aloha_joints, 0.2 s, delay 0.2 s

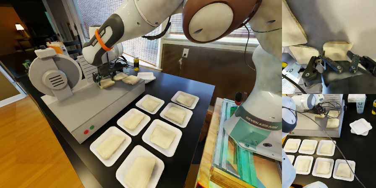R joints 39 52 -36 -80 31 135 10, 766 153 122, 22 -4 -97, 22 98 1, 88. Camera 198 494 473, 50 -63 -59, -80 -60 -4
[0.686, 0.906, -0.634, -1.403, 0.542, 2.348, 0.182, 1.00]

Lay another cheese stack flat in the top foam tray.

[0.685, 0.924, -0.636, -1.391, 0.541, 2.361, 0.187, 1.00]
